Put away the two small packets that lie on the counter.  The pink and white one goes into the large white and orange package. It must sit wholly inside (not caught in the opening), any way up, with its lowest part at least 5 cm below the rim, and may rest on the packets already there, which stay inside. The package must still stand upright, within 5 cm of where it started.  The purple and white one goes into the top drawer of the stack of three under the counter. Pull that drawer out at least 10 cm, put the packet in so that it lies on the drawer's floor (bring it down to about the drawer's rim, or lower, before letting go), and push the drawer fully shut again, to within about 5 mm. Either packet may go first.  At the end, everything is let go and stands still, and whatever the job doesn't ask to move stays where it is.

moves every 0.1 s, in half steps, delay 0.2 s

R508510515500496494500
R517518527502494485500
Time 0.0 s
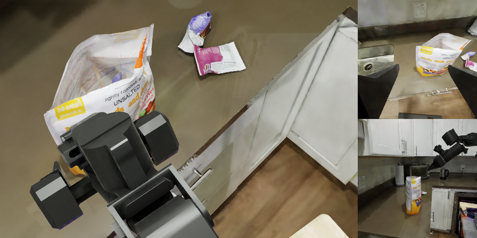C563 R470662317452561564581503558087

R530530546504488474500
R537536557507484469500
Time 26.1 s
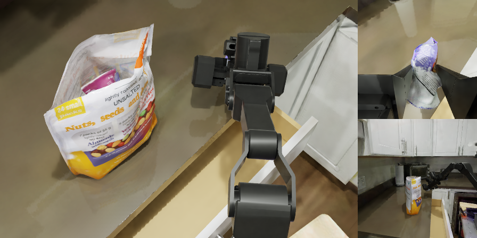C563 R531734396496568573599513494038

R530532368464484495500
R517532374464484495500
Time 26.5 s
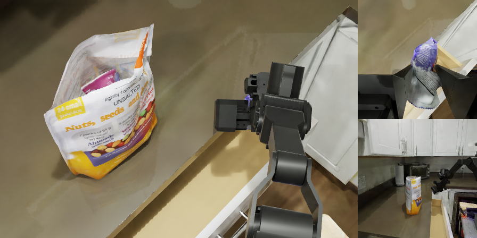C563 R541739367491585552600509502038

R457532437465474499500
R443536453465472499500
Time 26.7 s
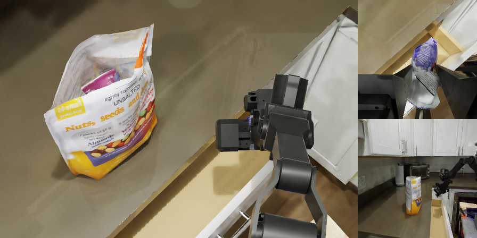C563 R540742357489591540599508508038

R444548475473478499500
R454556489481484499500
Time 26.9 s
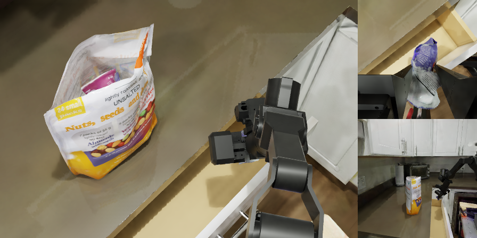C563 R537744352487594531599509514038

R476570496489492499500
R489576499
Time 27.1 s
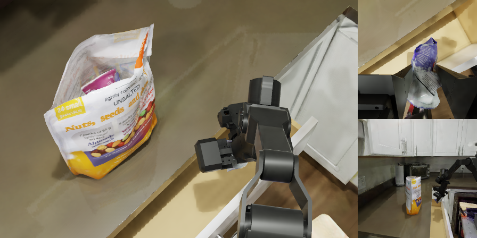C563 R530748349485597519597511522038

R498570499
R500556498
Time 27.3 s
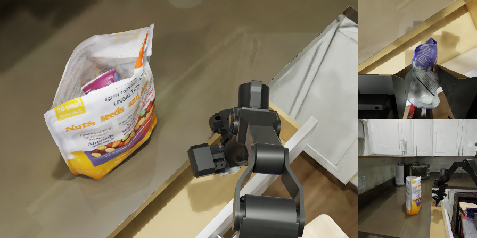C563 R527757348485598515596511525038

R499542502
R500538500
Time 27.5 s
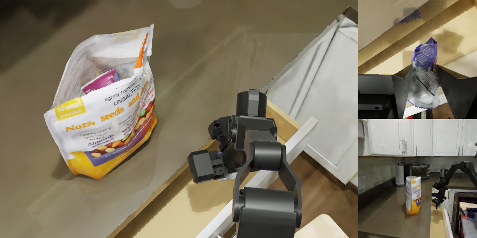C563 R527764348485598515596511525038

R500522500500500500533
R500508500500500500533
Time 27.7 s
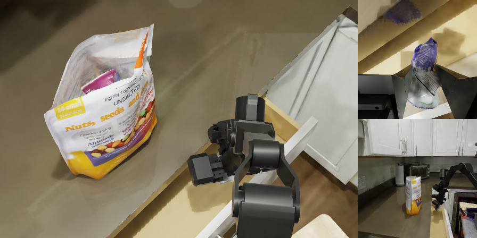C563 R527768348485598515596511525038

R500500500500500500521
hold
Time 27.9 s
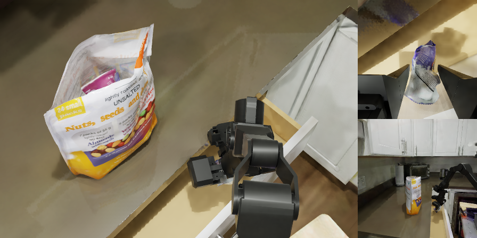C563 R527770348485598515596511525060

hold
hold
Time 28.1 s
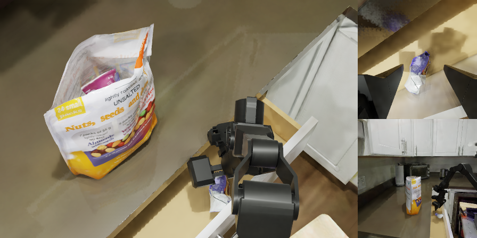C563 R527770348485598515596511525071

hold
hold
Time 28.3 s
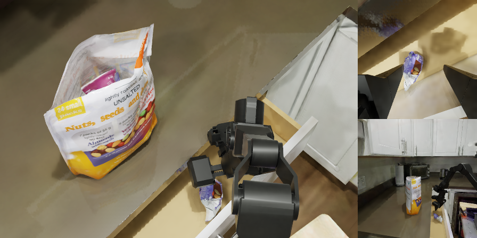C563 R527770348485598515596511525070

hold
hold
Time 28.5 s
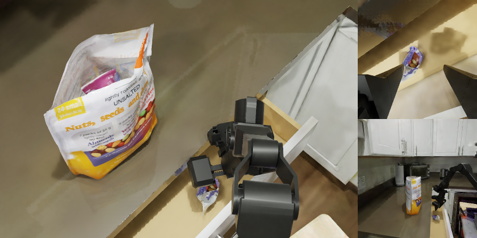C563 R527770348485598515596511525070

hold
hold
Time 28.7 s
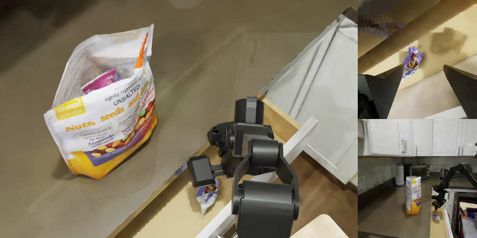C563 R527770348485598515596511525070

hold
hold
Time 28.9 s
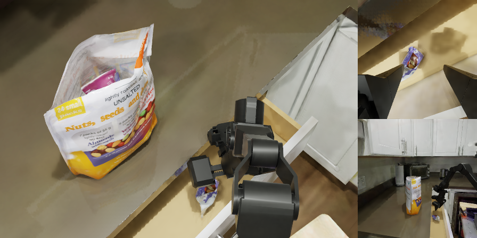C563 R527770348485598515596511525070

R502480500
R502462500
R502440500
R504430499
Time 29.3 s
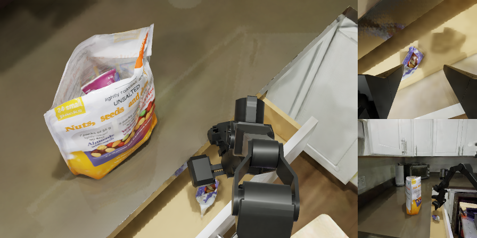C563 R527769348485598515596511525070

R518438491506492499500
R533454485508484498500
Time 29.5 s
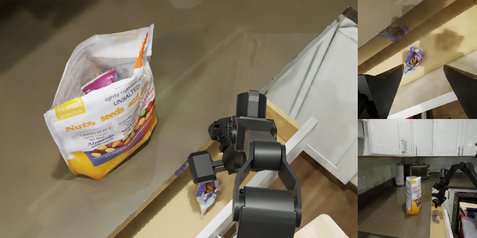C563 R527761348485598514596511525070

R555478472516470496500
R571492463521460495500
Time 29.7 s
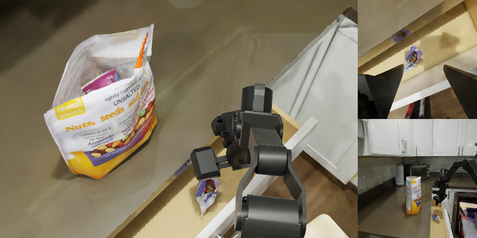C563 R529755347485598516595510528070

R580504459523456494500
R583504460523456492500
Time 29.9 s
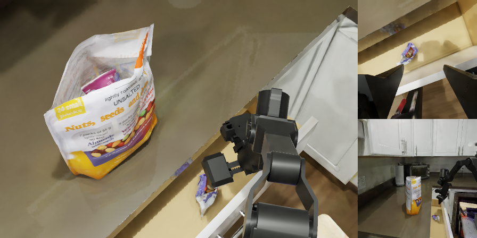C563 R535753344484597520592507539070

R562518470519464493500
R544532478516474496500
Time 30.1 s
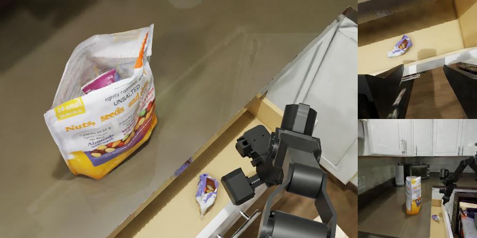C563 R544753340482595525585502553070

R520556491508488498500
R509574496
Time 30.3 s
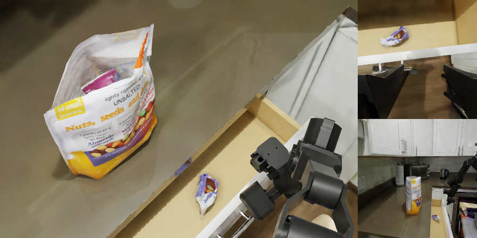C563 R550755337481594529578496563070

R499572502
R493564506
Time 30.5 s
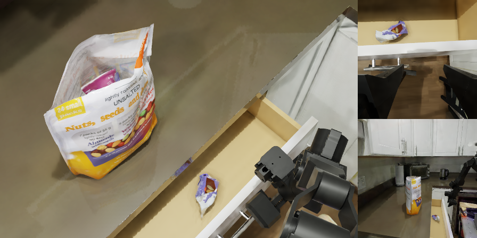C563 R552761336480593531575494565070

R487538516
R479518522504500501500
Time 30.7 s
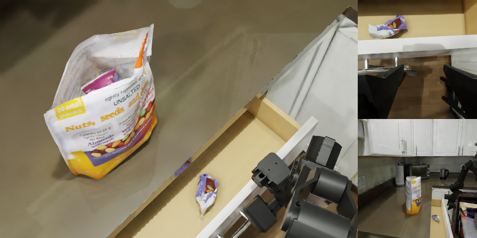C563 R551769336480593531576495565070

R476504527507500502500
R472500528509500504500
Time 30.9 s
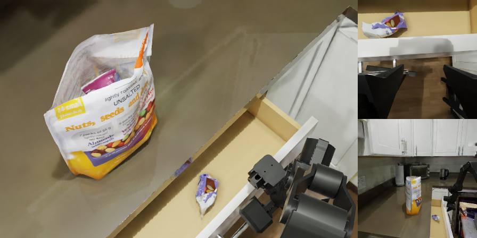C563 R549772337480593531575494565070

R459498541516500504500
R445498553520498507500
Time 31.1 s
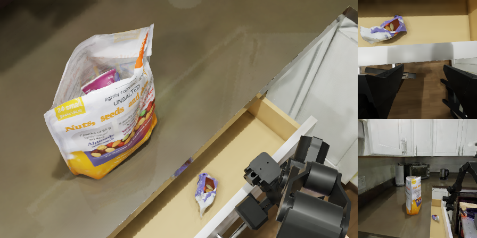C563 R548772339480592533576494565070

R439496561527498508500
R438496565529498507500
